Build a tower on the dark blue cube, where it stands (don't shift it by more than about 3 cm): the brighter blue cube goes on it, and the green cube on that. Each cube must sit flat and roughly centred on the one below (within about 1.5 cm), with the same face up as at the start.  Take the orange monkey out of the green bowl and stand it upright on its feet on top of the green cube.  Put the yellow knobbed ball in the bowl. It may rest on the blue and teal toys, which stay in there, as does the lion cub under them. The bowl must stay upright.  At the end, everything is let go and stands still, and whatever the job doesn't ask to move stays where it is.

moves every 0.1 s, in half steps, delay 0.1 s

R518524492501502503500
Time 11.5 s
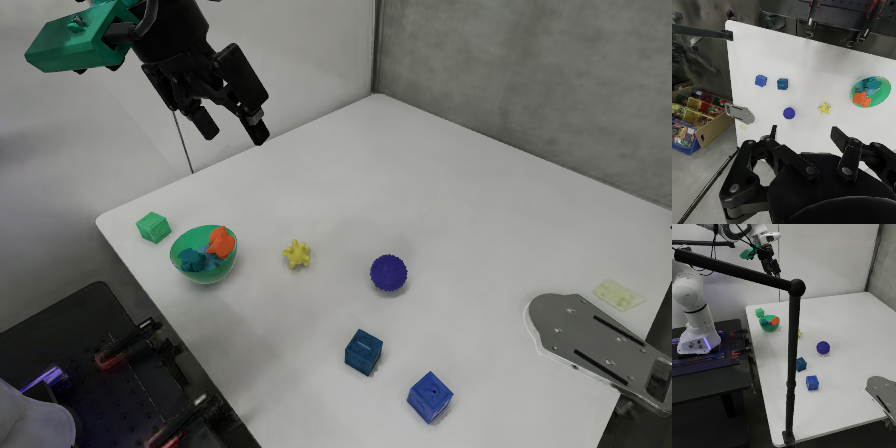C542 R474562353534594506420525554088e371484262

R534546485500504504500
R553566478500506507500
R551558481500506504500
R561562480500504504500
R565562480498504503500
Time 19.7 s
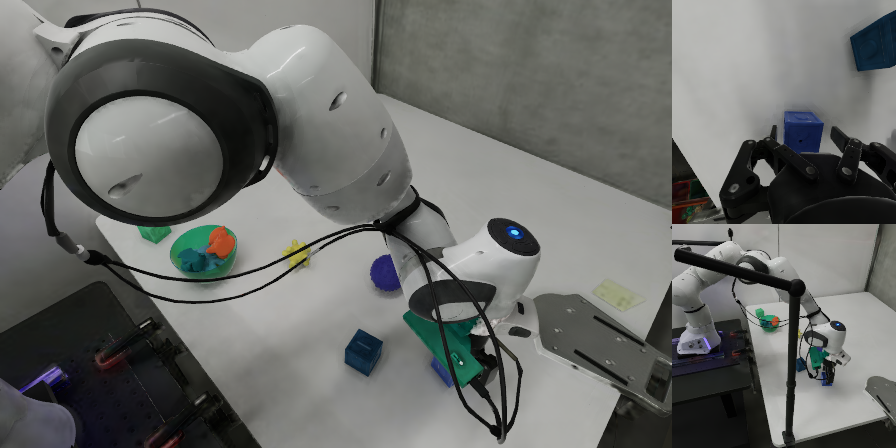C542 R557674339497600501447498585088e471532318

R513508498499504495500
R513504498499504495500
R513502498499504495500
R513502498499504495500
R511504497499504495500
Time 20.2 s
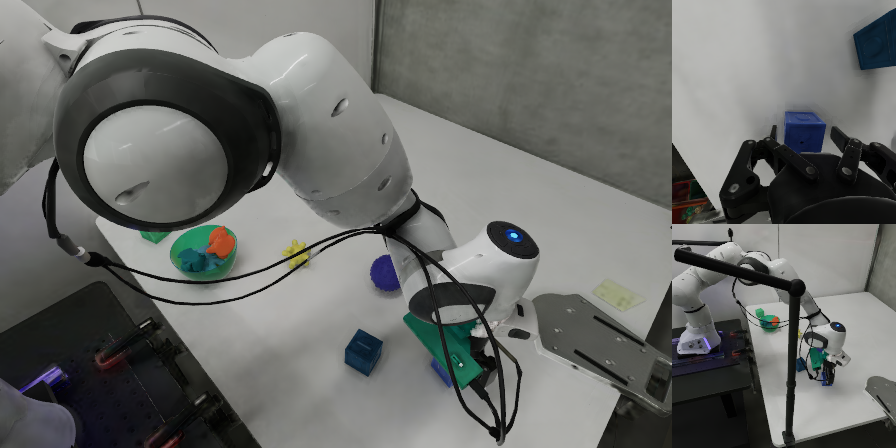C542 R558674339498600501448498585088e471533318

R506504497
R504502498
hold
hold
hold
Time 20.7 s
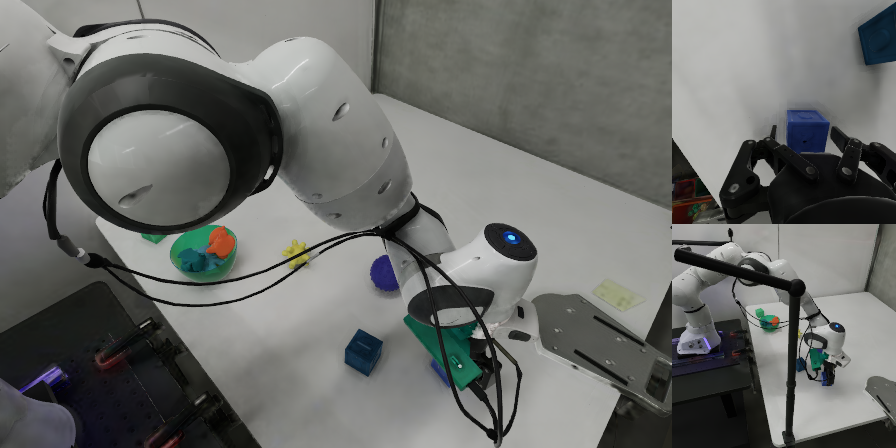C542 R559675339500600501449499586088e471534318

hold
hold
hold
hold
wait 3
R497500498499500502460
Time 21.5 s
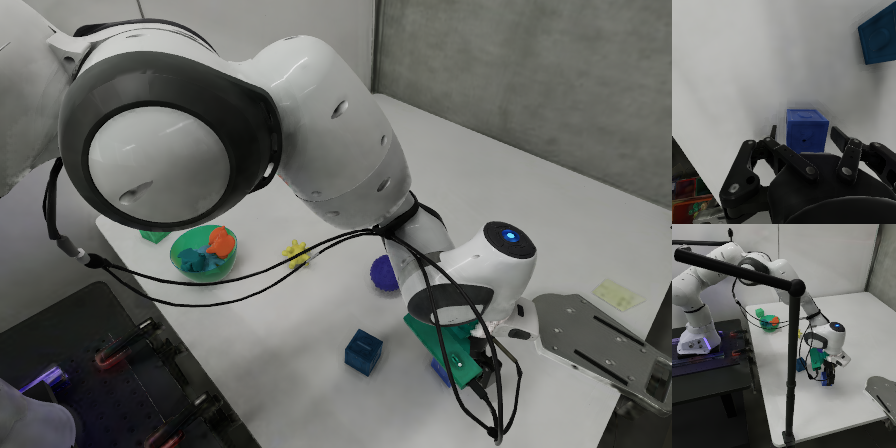C542 R559675339500600500449500586088e471534318

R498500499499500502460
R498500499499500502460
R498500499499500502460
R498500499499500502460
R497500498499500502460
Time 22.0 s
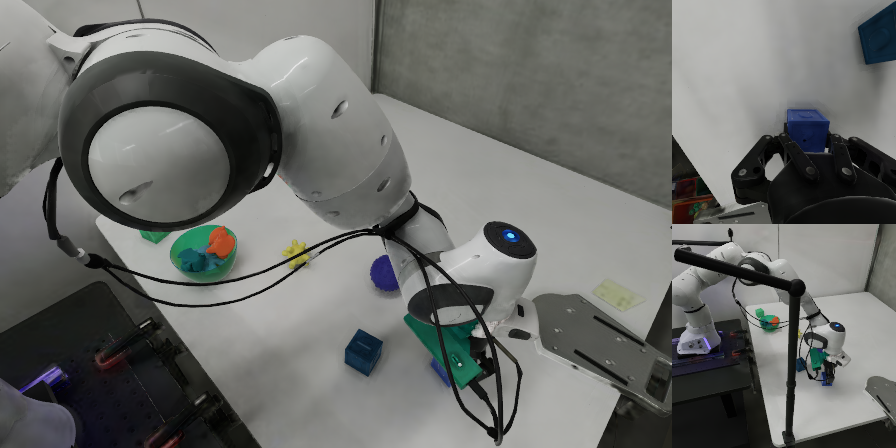C542 R559674339500600500449500586048e471534318

R497502498499500502460
R497502498499500502460
R497502498499500502460
hold
hold
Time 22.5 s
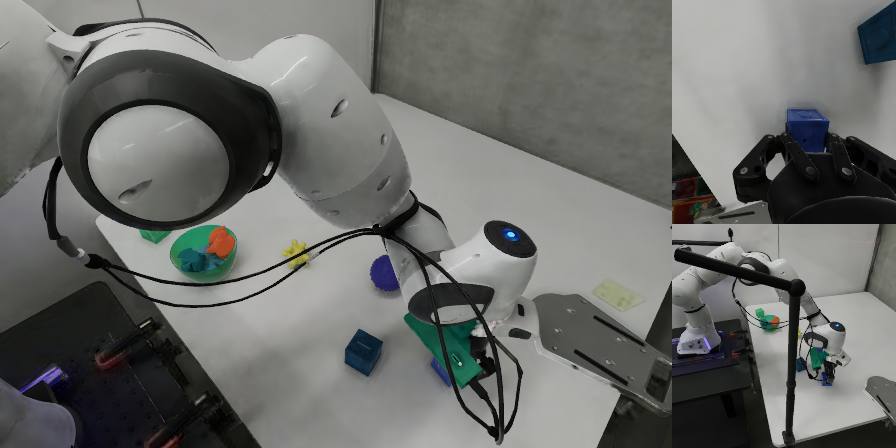C542 R559674339500600500449500586048e471533318

hold
hold
R494460499500494500490
R488416500500490500490
R455392506500480500490
